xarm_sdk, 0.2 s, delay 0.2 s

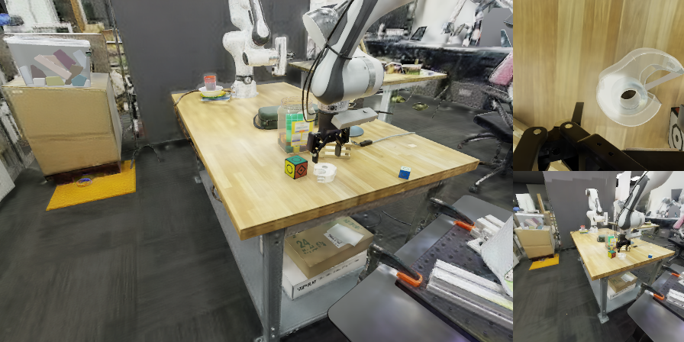R 512 -64 54, -1 -1 -100, 16 99 -1, 88. Camera 24 560 453, 71 -50 -50, -59 -81 -2
arm.set_servo_cartesian([511.8, -63.6, 53.7, -179.3, -0.4, 171.0])
arm.set_gripper_position(847)

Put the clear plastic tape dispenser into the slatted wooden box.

arm.set_servo_cartesian([514.4, -60.7, 28.0, -179.8, -0.4, 172.3])
